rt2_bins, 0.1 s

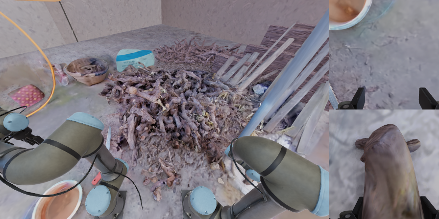R 198 -734 99, -1 -28 -96, -94 -31 10, 73. L 269 699 378, 0 -1 -100, 19 98 -1, 74. Camera -114 -67 1073, 70 0 -71, 0 -100 0

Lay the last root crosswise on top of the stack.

0 128 128 130 128 128 128 157 128 128 128 128 128 128 41
